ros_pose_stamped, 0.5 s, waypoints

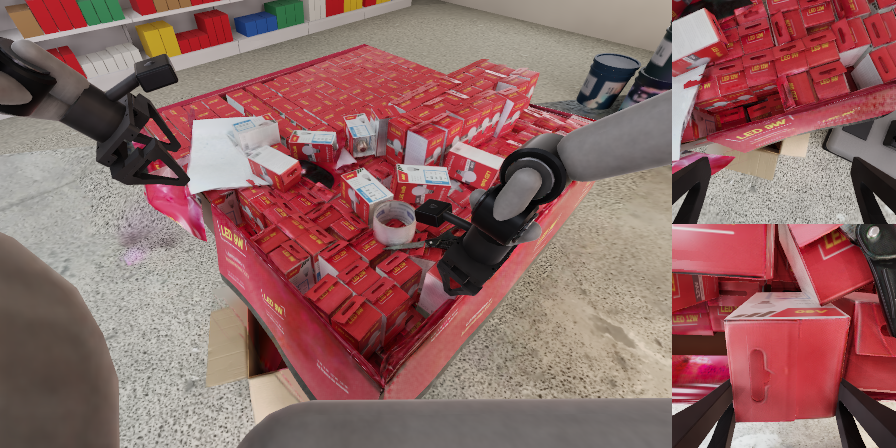R 378 -139 39, 9 7 -99, 69 -73 0, 57. L 471 298 213, 25 -52 -82, -90 -43 -1, 89. Base. Camera 68 61 500, 69 1 -73, 0 -100 -1
right_pose: {position: {x: 0.3776, y: -0.1389, z: 0.0393}, orientation: {x: -0.928, y: -0.369, z: -0.053, w: 0.019}}
right_gripper: {position: 0.0568}
left_pose: {position: {x: 0.4706, y: 0.2979, z: 0.2129}, orientation: {x: 0.805, y: -0.511, z: 0.256, w: 0.158}}
left_gripper: {position: 0.0890}
base: {forward: 0.0000, left: 0.0000, turn_left: 0.000}

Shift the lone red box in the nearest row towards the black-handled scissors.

right_pose: {position: {x: 0.3735, y: -0.1225, z: 0.0408}, orientation: {x: -0.928, y: -0.368, z: -0.058, w: 0.025}}
right_gripper: {position: 0.0547}
left_pose: {position: {x: 0.4707, y: 0.2980, z: 0.2129}, orientation: {x: 0.805, y: -0.511, z: 0.256, w: 0.157}}
